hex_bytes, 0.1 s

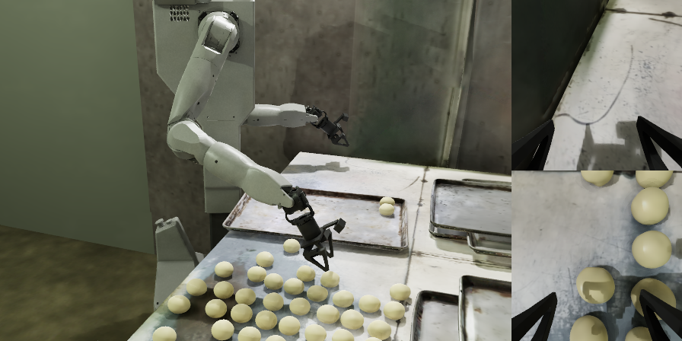R 217 801 1401, 50 85 -17, -30 -1 -95, 88. L 438 749 2476, 77 63 9, 0 14 -99, 89. Base. Camera 881, 0 34 94, 100 0 0

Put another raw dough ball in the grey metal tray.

8127D38128157FF7F804F80080080080080080001C800800800
